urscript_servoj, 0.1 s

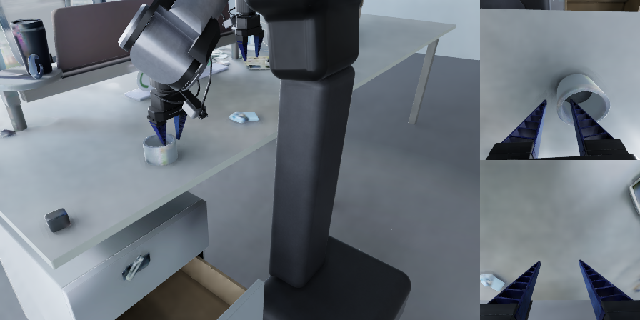R joints -57 -62 55 -95 -76 84 -49, 366 -270 371, 0 -1 -100, 5 -100 1, 71. L joints 5 53 -22 -132 38 87 -134, 196 275 295, 1 0 -100, -1 100 0, 45. Camera -506 823 754, 55 -66 -51, -76 -65 0
servoj([-0.9977, -1.0858, 0.9588, -1.6513, -1.3254, 1.4622, -0.8549]) # right
rq_move(80) # right
servoj([0.0790, 0.9329, -0.3847, -2.3018, 0.6660, 1.5247, -2.3362]) # left
rq_move(145) # left

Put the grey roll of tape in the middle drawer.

rq_move(79) # right
servoj([0.0788, 0.9300, -0.3878, -2.2949, 0.6638, 1.5187, -2.3329]) # left
rq_move(141) # left
